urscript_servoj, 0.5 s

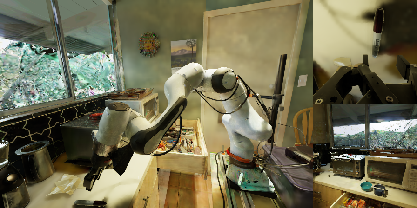R joints 33 27 7 -97 -25 145 42, 605 463 112, 40 10 -91, -24 97 0, 50. Camera 203 761 515, 36 -91 -22, -93 -36 -5
servoj([0.5786, 0.4645, 0.1233, -1.6986, -0.4417, 2.5281, 0.7380])
rq_move(111)

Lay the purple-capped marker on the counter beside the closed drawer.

servoj([0.5717, 0.4765, 0.1368, -1.6778, -0.4261, 2.4994, 0.7186])
rq_move(110)
